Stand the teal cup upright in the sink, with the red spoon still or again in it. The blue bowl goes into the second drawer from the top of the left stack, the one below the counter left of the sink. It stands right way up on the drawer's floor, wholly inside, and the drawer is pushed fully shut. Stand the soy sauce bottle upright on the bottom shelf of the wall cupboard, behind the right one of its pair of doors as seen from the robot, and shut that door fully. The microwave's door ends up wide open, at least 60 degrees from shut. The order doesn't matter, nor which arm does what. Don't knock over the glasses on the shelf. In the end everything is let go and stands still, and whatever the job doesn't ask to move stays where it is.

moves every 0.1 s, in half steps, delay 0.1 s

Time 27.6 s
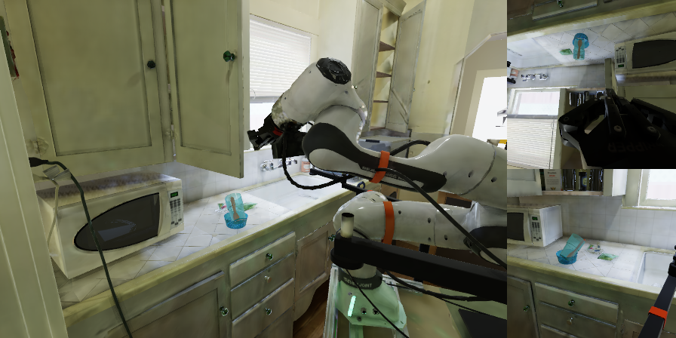C514 R498533436463553576410500456000e626555371

R366508502497548499500
R375498579497540499500
R405490627497528499500
R427486637496518502500
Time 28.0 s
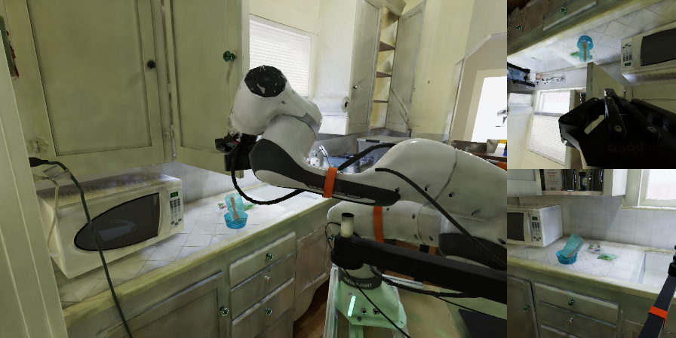C514 R484536439479552583403501475000e607551363

R464484612498506501500
R496484585
R527484576502490499500
R546486576504484500500
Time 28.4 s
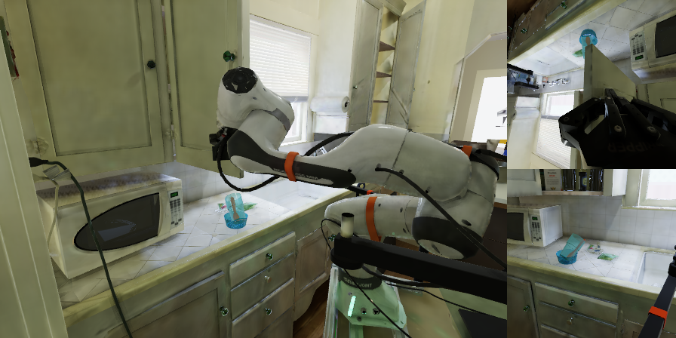C514 R481535457484554582402499481000e598544364

R566492600504476500500
R578494623505472498500
R581496641507472497500
R579498651507474497500
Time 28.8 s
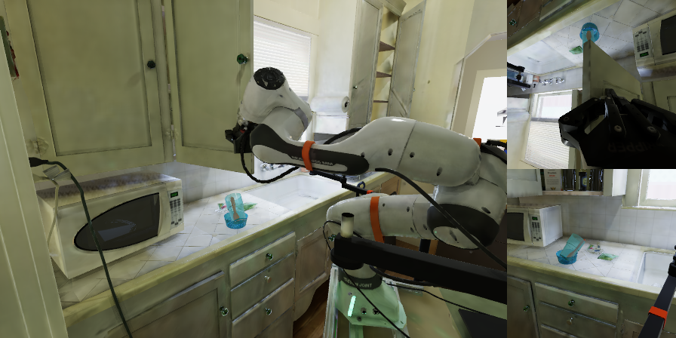C514 R490534470475555580404498471000e606542367

R568498656508476499500
R556498659507478497500
R538498662507480497500
R523498667507480495500
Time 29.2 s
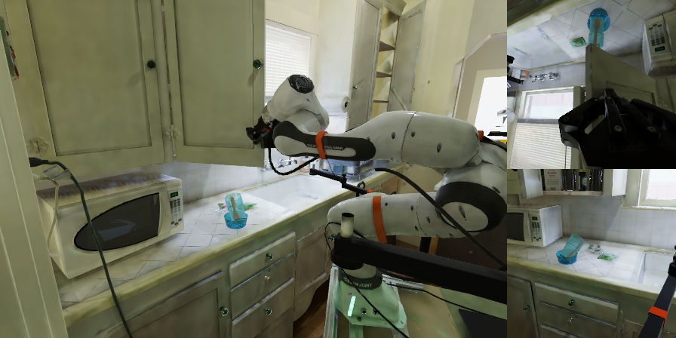C514 R502534493465554577408497460000e612537373

R503496671505480496500
R493496678505480496500
R480494683505480496500
R468492686504482494500
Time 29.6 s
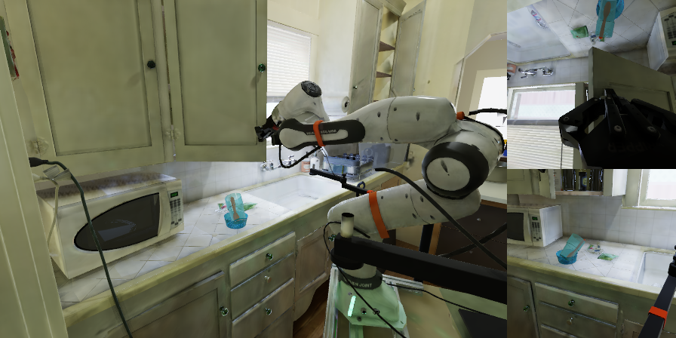C514 R507536520456552573413497450000e610523387

R451486687504480494500
R436484687504480494500
R422482687505480496500
R412482687505480496500
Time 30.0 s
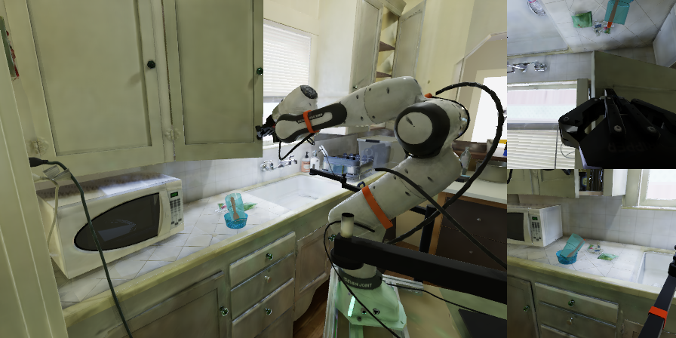C514 R504536540451553569417498444000e605510405

R401482679505480498500
R397482669505480498500
R402482645505484498500
R410480624507488497500
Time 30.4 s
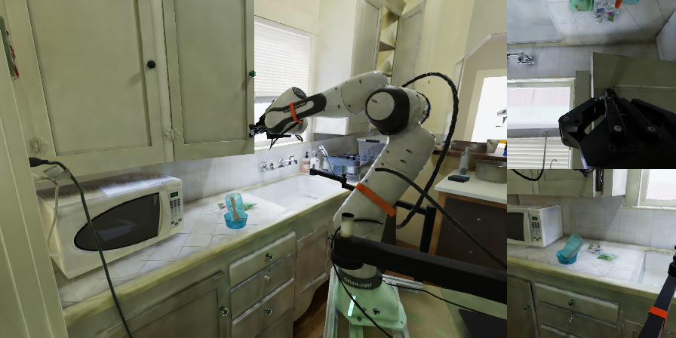C514 R494537562445554564423497436000e597503429

R424476596508492499500
R437476576508494499500
R451476558508494499500
R460478548507496497500
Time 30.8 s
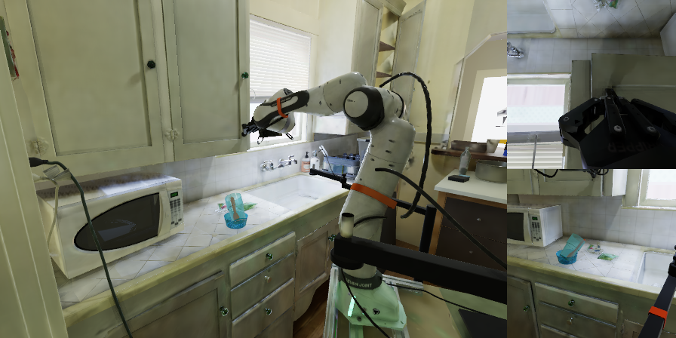C514 R485537574442554561426497433000e588502441

R466480543505496498500
R469482540505496498500
R474484531
R478486525
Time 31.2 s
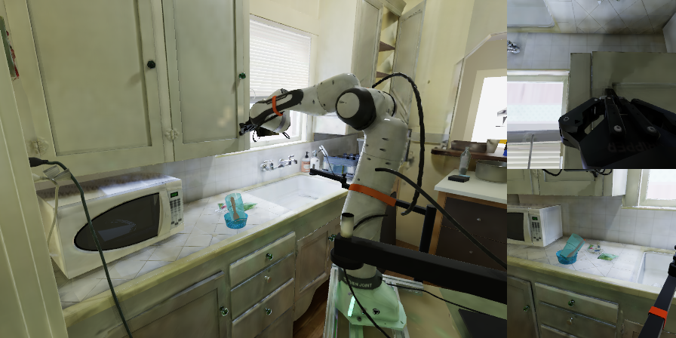C514 R482536578441552561427498432000e584502445

R482486519
R485488515
R487488515
R487488515
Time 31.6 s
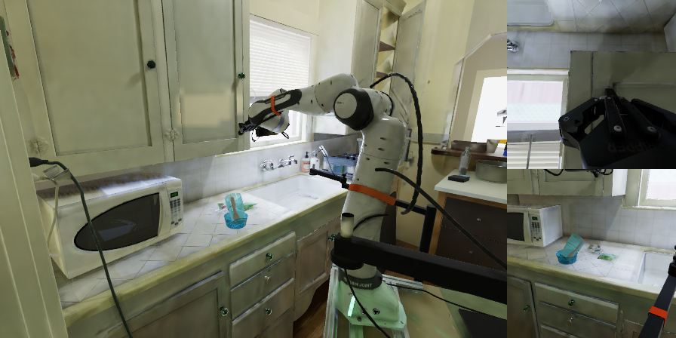C514 R481536579441552561427498432000e584502445

R487488515
R487488515
R487488515
R487488515
R487488515
R487488515
R487488515
R507500490
R527512466
R546548436493506488538
R561576410484514479538
R559608396472526466535
R555630391464534457527
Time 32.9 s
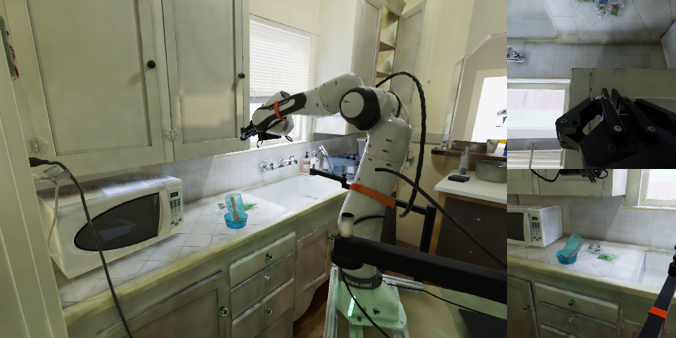C514 R486545572447560560425499434015e587502441

R553640396459540452518
R552644405457544451511
R539646429455542452500
R526648449451542454500
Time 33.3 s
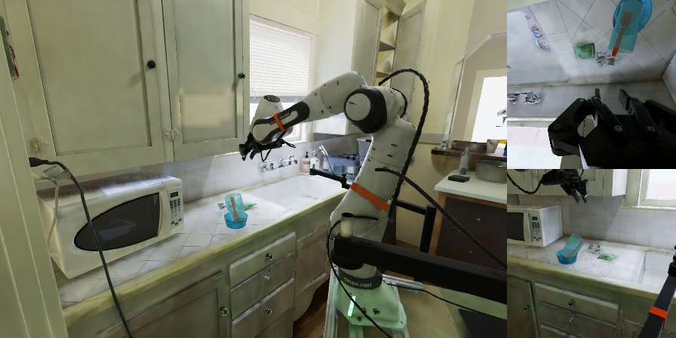C514 R492568554474583549415504448037e585502434

R485642506445532465500
R444634562441522475500
R420612596445514489500
R410598609450510496500
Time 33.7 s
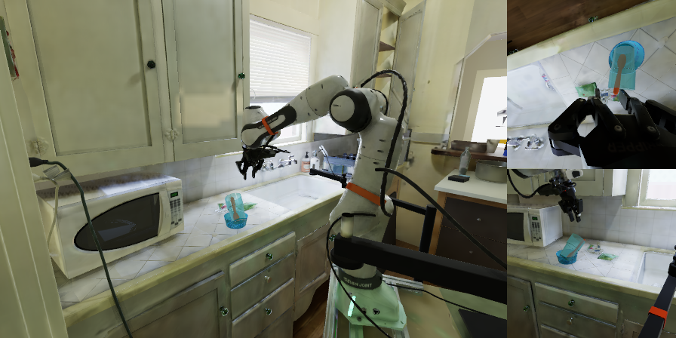C514 R491591549495597522409505460038e574504446

R429562588466504497500
R453530562482502499500
R470502537491500500500
R485486520
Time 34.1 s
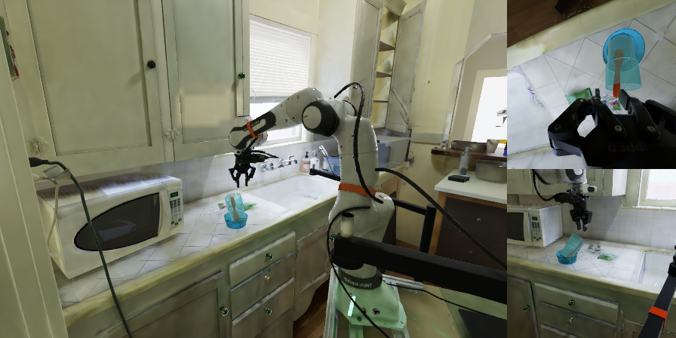C514 R484601558497599510408501461038e563509462

R490482513
R493486510
R494494511
R498502510
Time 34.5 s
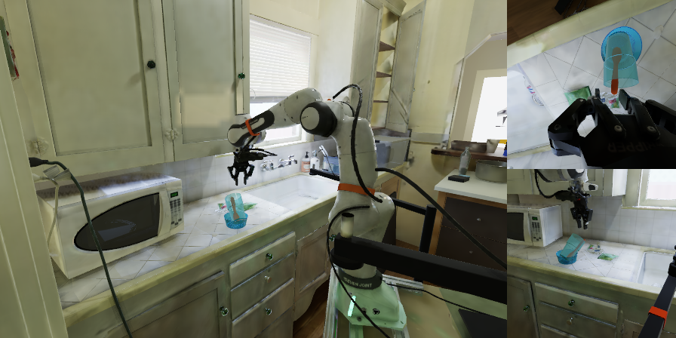C514 R483599559497600508408500461038e562510464

R499506507
R500506504
hold
hold
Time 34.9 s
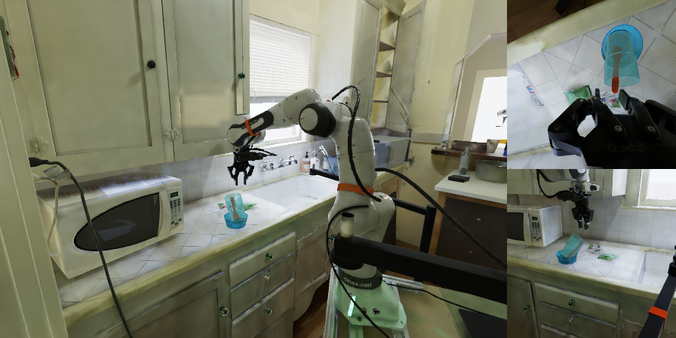C514 R483600560497600508408500461038e561511465

R499496498
R501496497
hold
hold
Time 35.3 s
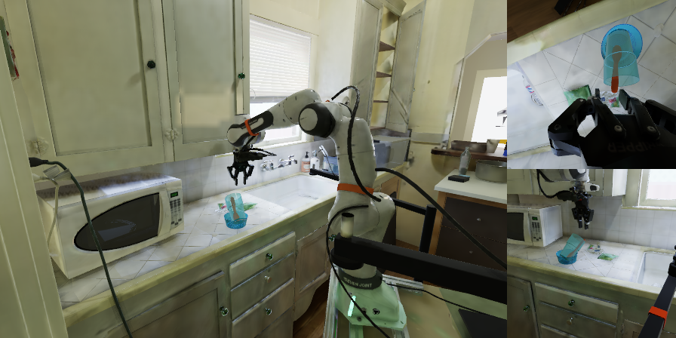C514 R482600560497600508408500461038e561511465

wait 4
R503526497
R504554498
R504576498500502500500
R500590504
R496588511
R495580513
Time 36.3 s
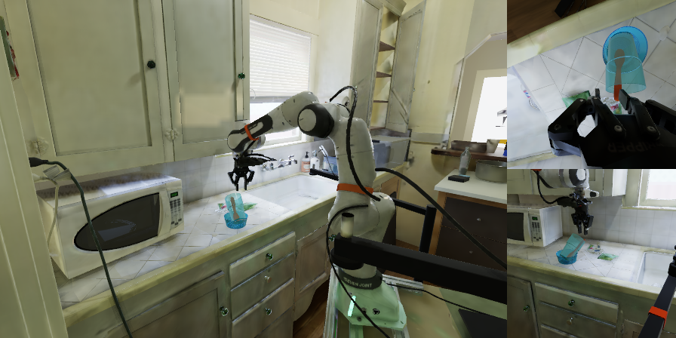C514 R483608559498600506408500461038e560512466

R495556513
R494532511505504502500
R496516511505504502462
R496510511505504502462
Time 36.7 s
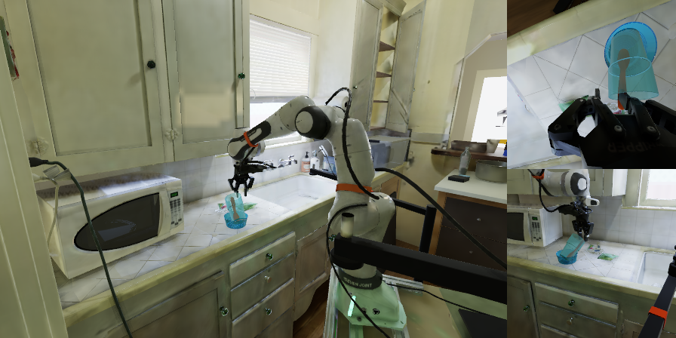C514 R483615559498600505408500461036e559514469

R496508511505502502465
R496508511505502502473
R497510508505502502482
R500510504504502500491
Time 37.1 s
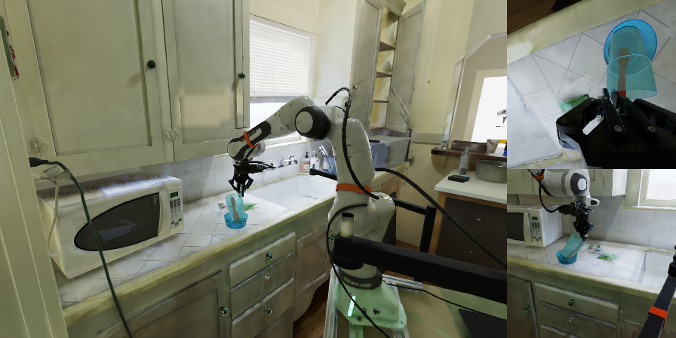C514 R483615560497600506408499461007e559514469

R503488501504504498495
R505466496505506498495
R509440492509510496495
R513416485511516495495
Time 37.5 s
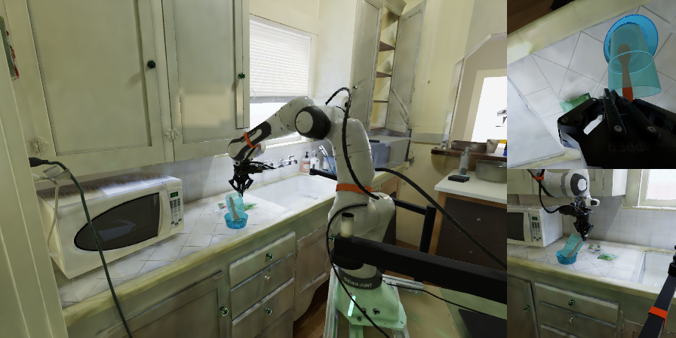C514 R483615561497600508407500464004e559513468

R526394474516526493495
R539384463522536490495
R545392458521536489495
R549404457519534489495
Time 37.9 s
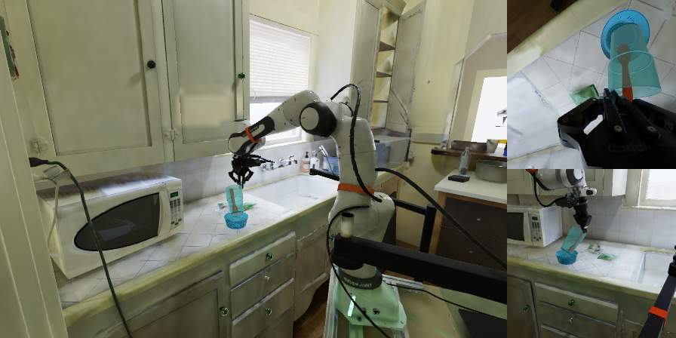C514 R484601560501598519402505480004e563510462

R541436464511524491495
R534464474506514493495
R527482482499506494495
R523490488498504495495
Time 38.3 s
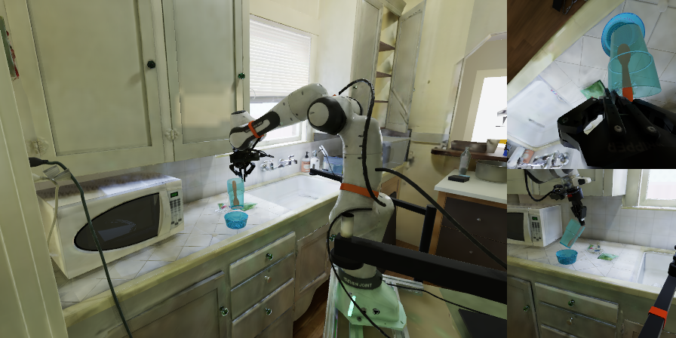C514 R487594557504597524401507490004e566507456

R519490489498502495495
R517488488
R513488490
R507488490
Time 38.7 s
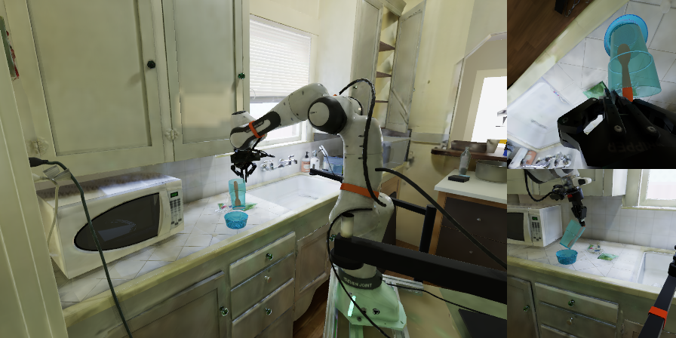C514 R489594557506597524401508491004e566507456

R504492494
R501496497
hold
hold
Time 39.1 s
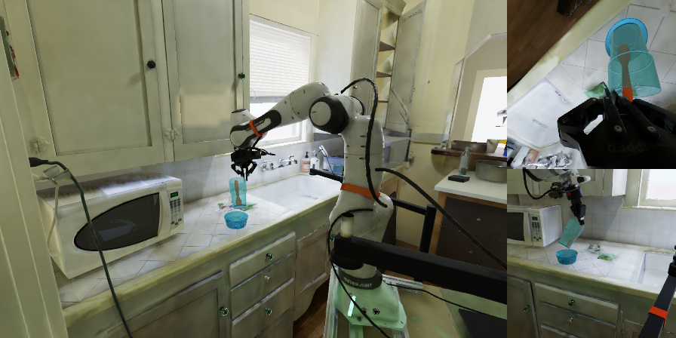C514 R489592556507597523401509491004e567506455

R501504502
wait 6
R522496525506508499496
R548492549514518498495
R584486583523530499496
R608480608530538498496
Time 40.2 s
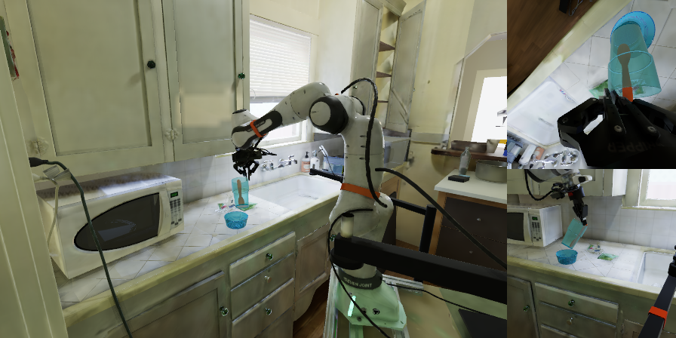C514 R494592560510596527401512496004e567506455

R625478620532544499496
R628476623535546500496
R625478622535546500496
R621480622535546500496
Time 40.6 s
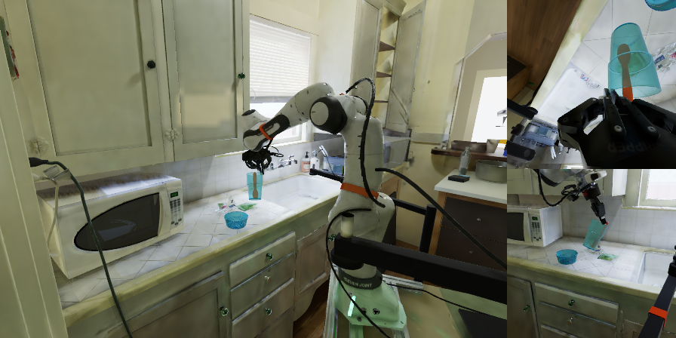C514 R514588578521590538403514521004e569506457

R617492628535544500495
R612502637535544500496
R604522647532542499496
R598538654530542498496
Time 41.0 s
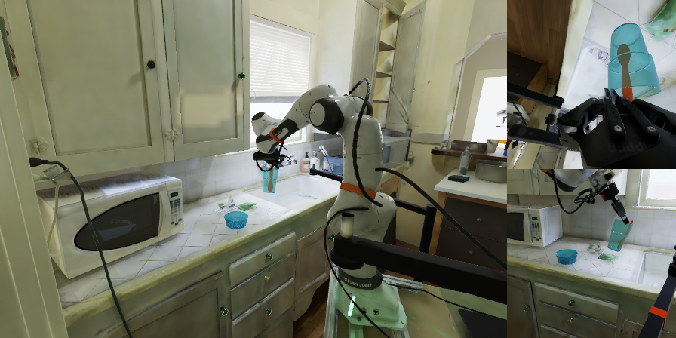C514 R535586594534582547412510546004e570508461

R587562658524540496496
R579578660522538495496
R571596661519534494496
R564606662517532495496
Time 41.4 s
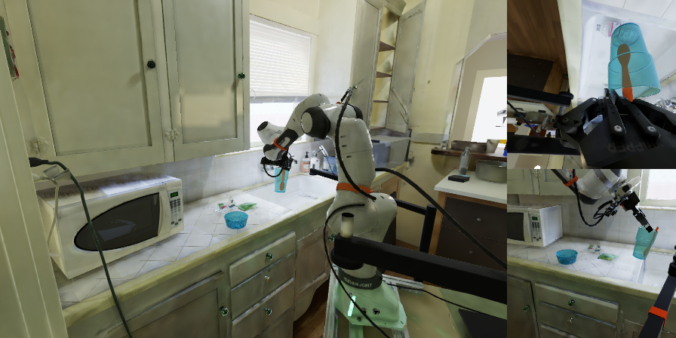C514 R552594612547575547424506565004e566515475

R563614660517530495496e446644641
R565616659515528494496e454664638
R562622646513524494496
R554626634512520497496
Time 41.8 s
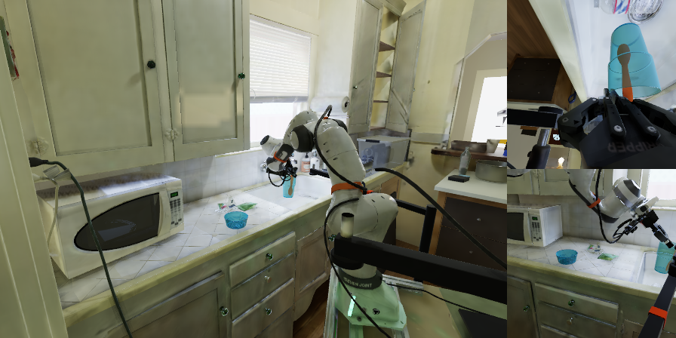C514 R567612633559569543438504578004e561533493

R552628613509514500496
R553628597507510501496
R555626581505506502496
R555626572506502504496
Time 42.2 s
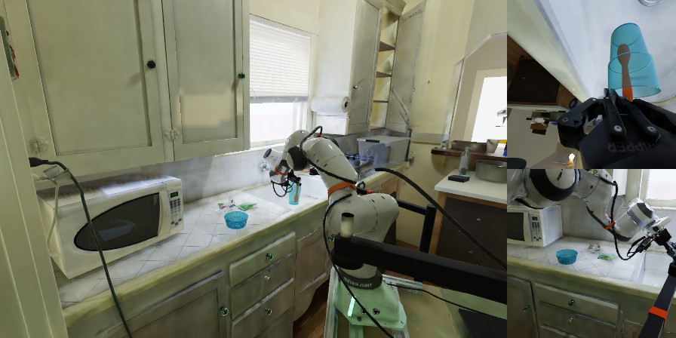C514 R576628643563566540443504582004e560550505

R553626566505498507496
R551624561505498507496
R532602549503498507496
R513580540503498507496
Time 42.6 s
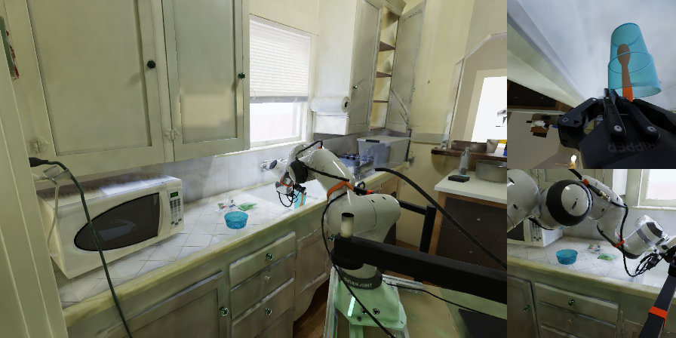C514 R586645649564565540445504583004e564564511

R497562532503496507496
R487552525503496507496
R487536521503496507496
R491526519503498507496
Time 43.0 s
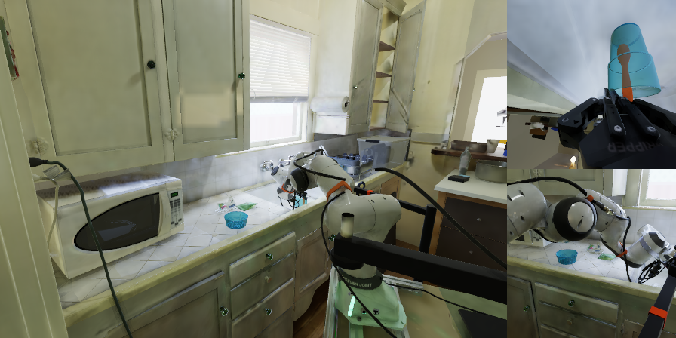C514 R587653651564565540444504583004e565573513

R493518518503498507496
R495516518502498505496
R496516515502498505496
R497518512501498506496
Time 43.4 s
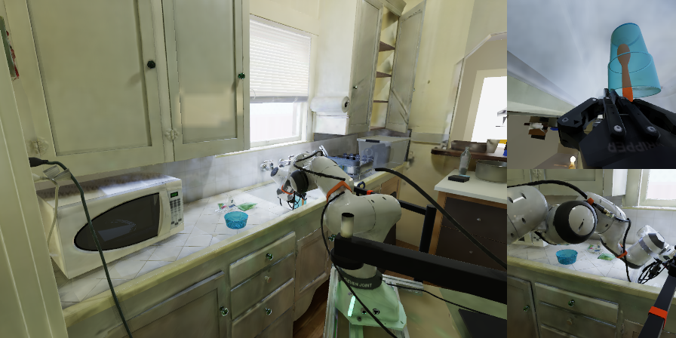C514 R586654652564565541444503583004e566575513

R499516512
R500512509
R499506507
hold
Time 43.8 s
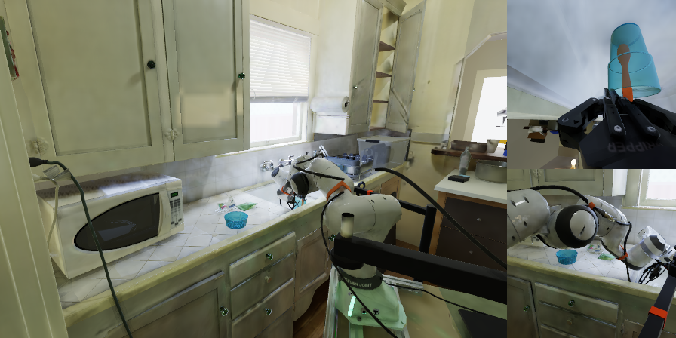C514 R587656653562566542444501583004e566577514

hold
hold
hold
R498500496
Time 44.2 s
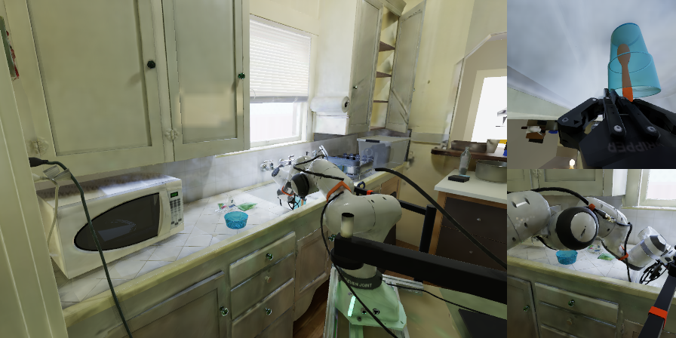C514 R587656654562566542443501582004e567578514

R498500496
R498500496
R498500496
R498500496
R498500496
R498500496500500500526
R498500496500500500526
R498500496500500500524
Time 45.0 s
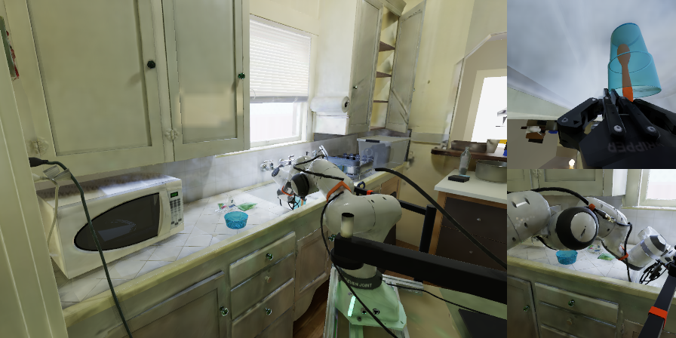C514 R586656654562567542443501582014e567578514

R503498497500502500515
R505496496500502500507
R505496496
R492474486
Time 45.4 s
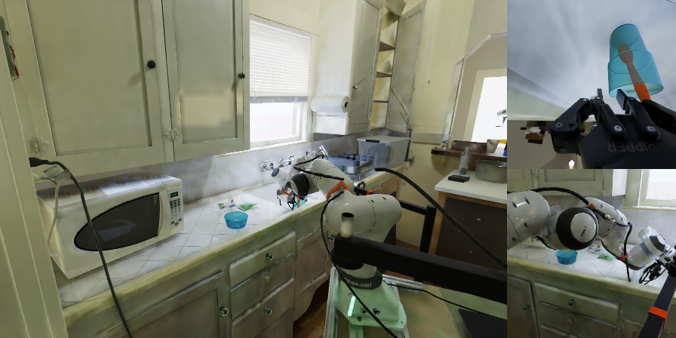C514 R586656654562567542443501582030e566577514

R478452479
R467426464497502497500
R460408450496504495500
R471386419485508485500
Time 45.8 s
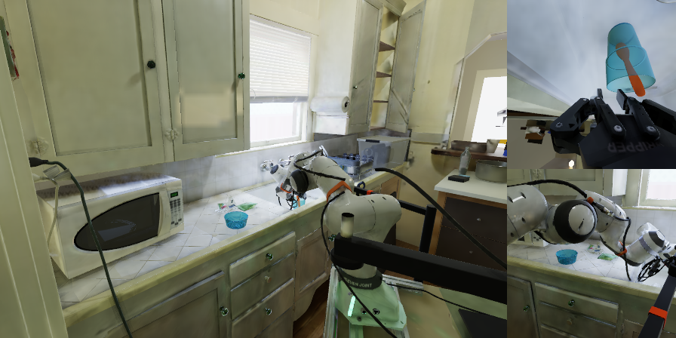C514 R583651653561567542442501582030e565572513

R489370389474512476500
R501374358465506465530
R509382337462500458530
R516410316459490450527
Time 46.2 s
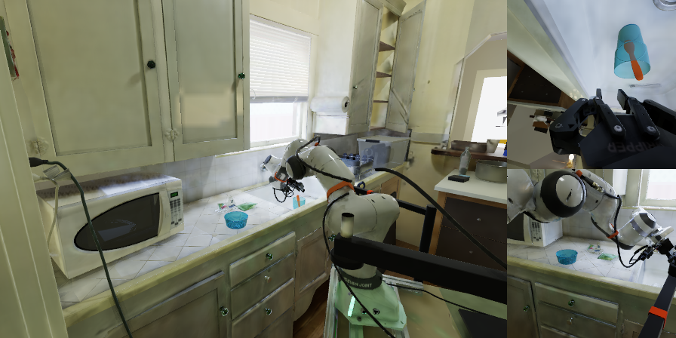C514 R578634641568565534445515582036e559556506

R520432301460482448519
R520448292459476446510
R523450289459474446500
R523448289460472448500
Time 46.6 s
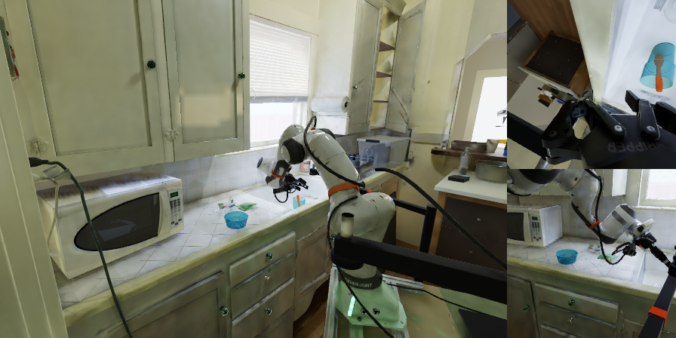C514 R577625616580552529445545571059e553537493

R521442294460470448500
R517444300462468449500
R515448304464466448500
R504462310468464446500
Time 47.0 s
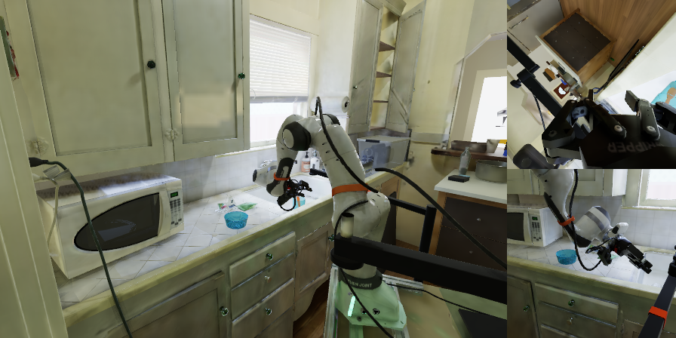C514 R578621587587536533452572550059e552522478

R494474317471460445500
R477494329475458443500
R465508341480454443500
R453526357487452445500
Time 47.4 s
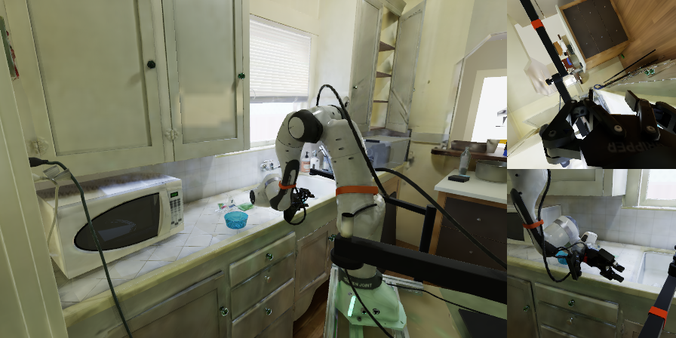C514 R575622558587519546466590526059e553515465

R441538371493450449500
R431554388497450453500
R423570403500450456500
R413588420501454462500e362596475
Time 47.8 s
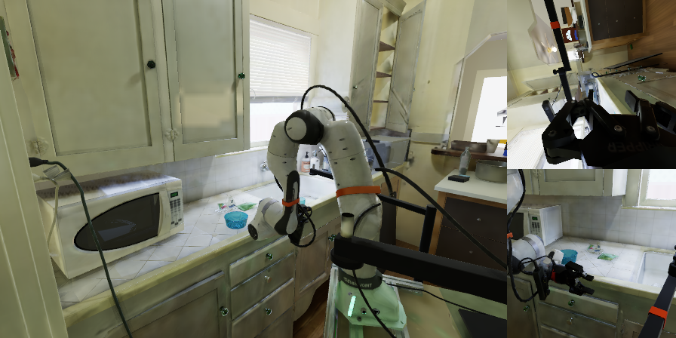C514 R566631535576505565485598509059e545517458

R409602431503458468500e357616473
R403614444503466477500
R399624453504472485500
R394634468504480494500
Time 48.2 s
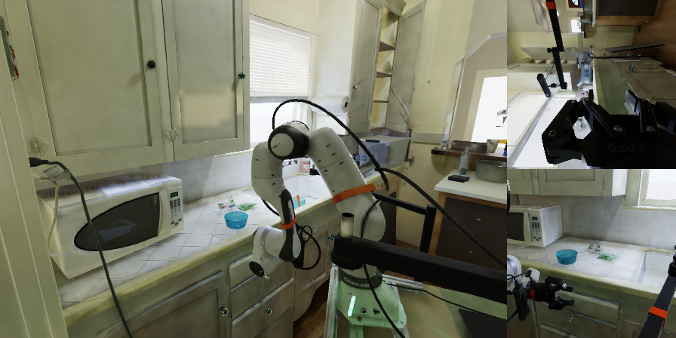C514 R554647520558500581499600501059e528529454

R393642479503486501500
R394650487501490508500
R394658492501494513500
R395662494498494516500
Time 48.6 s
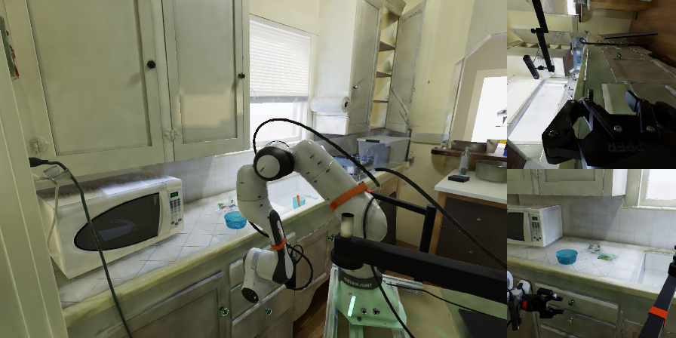C514 R539667514549504587500600496059e515545452

R395666496498494516500
R394666496498492516500
R392668497498492516500
R402652501498492516500
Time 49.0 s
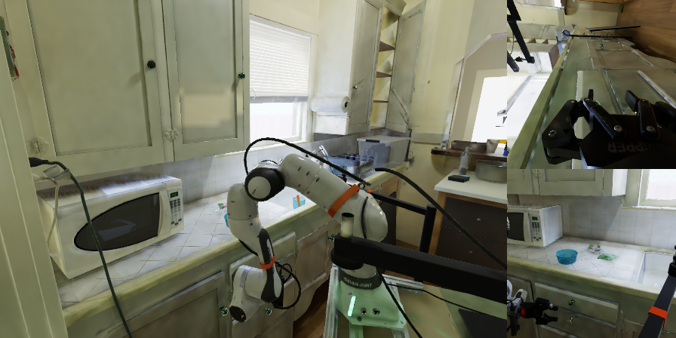C514 R525689510546512588494599489059e509561451

R413634505500492515500
R438592514502494510500e486592484
R458556518505496507500e493562488
R473528523507496506500
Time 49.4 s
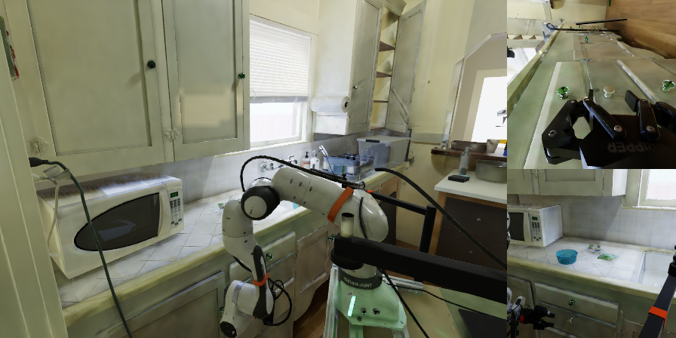C514 R516706507543518589489598485059e506575450

R480514524506498504500
R483508525506498504500
R484506524506498504500
R487508521505498502500
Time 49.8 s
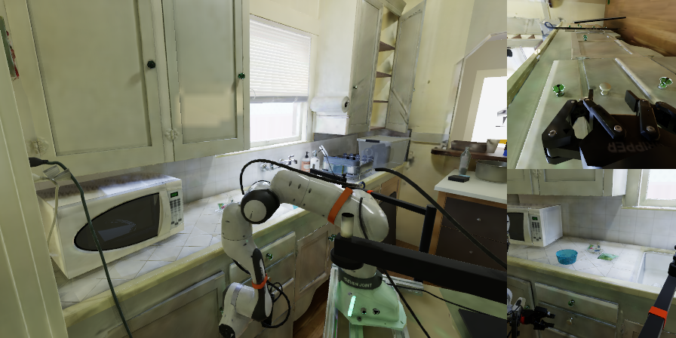C514 R514708508542518589488598486059e505578449

R492508512
R495506504
R498504501
hold
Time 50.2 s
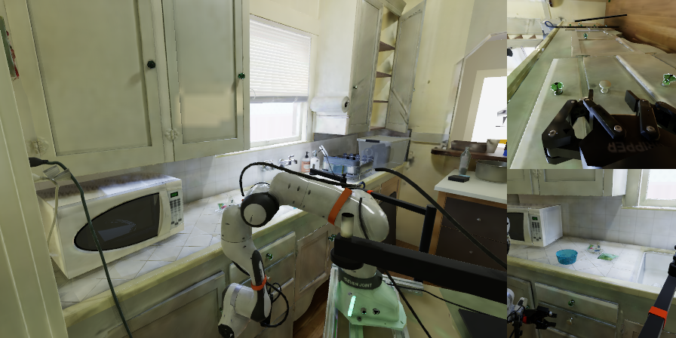C514 R513709510542516589488598488059e505580449

hold
R500496500
R501496502
R500496500
R500496500
R500496500
R500496500
R500496500
R512500523
R525506546
R535512565
